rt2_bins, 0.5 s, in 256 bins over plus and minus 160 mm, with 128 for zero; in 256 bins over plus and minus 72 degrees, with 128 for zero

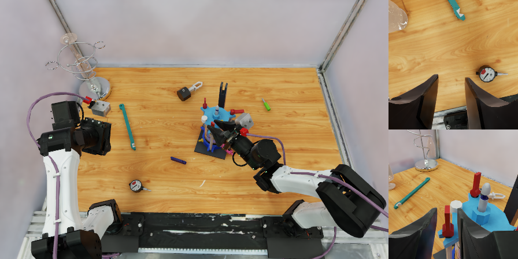R 284 -37 223, 70 69 19, 71 -71 0, 26. L 217 325 203, 55 -15 -82, -26 -97 0, 30. Camera -163 7 962, 50 3 -86, 2 -100 -2

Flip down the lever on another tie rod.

0 128 128 128 128 128 128 255 128 128 128 128 128 128 171
